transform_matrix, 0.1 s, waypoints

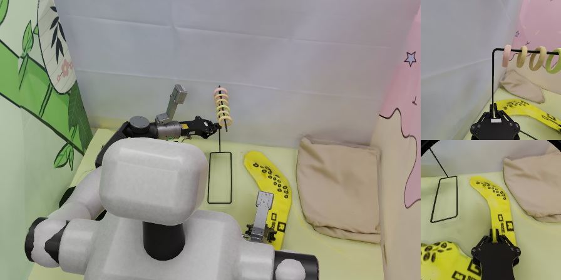R 347 -186 25, 73 -11 -67, -15 -99 0, 9. L 616 -9 155, 47 -84 -26, -84 -52 14, 4. Camera -360 -133 1241, 64 10 -76, 15 -99 0
right matrix: 0.665 -0.146 0.732 0.347 -0.097 -0.989 -0.109 -0.186 0.740 0.001 -0.672 0.025; gripper: 0.009
left matrix: 0.258 -0.843 0.472 0.616 -0.155 -0.519 -0.841 -0.009 0.953 0.144 -0.265 0.155; gripper: 0.004

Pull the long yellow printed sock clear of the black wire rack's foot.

right matrix: 0.662 -0.140 0.737 0.349 -0.091 -0.990 -0.107 -0.186 0.744 0.004 -0.668 0.027; gripper: 0.000
left matrix: 0.258 -0.843 0.472 0.616 -0.155 -0.519 -0.841 -0.008 0.954 0.144 -0.265 0.155; gripper: 0.000
